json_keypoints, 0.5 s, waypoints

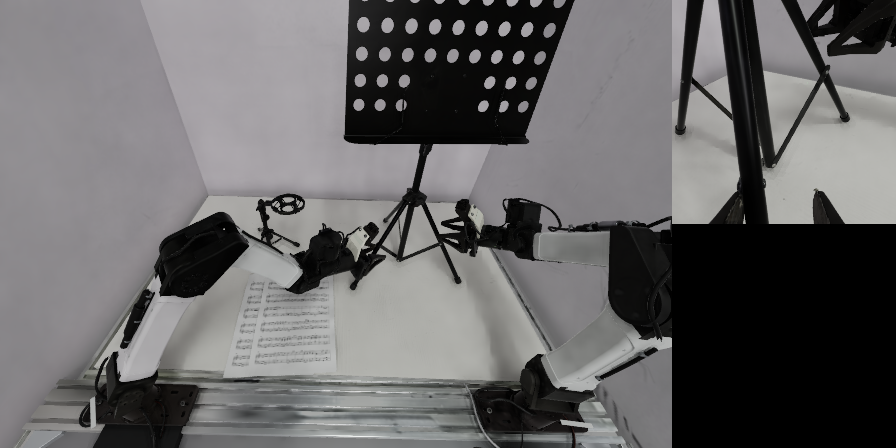R 387 -293 179, 53 79 -32, -84 47 -26, 44. L 345 -107 127, 47 -86 -20, -88 -48 -4, 43. Camera -169 14 676, 76 -1 -66, 1 -100 2
{"right": {"points": [322.8, -387.3, 217.1, 413.5, -308.0, 187.4, 359.9, -278.2, 171.2]}, "left": {"points": [288.3, -4.4, 150.8, 317.4, -122.4, 125.7, 372.8, -92.3, 128.1]}}

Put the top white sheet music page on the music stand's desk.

{"right": {"points": [252.2, -396.7, 228.4, 347.5, -325.5, 193.1, 295.8, -289.3, 183.9]}, "left": {"points": [252.8, 60.5, 165.4, 286.9, -56.4, 138.0, 344.8, -20.1, 140.7]}}
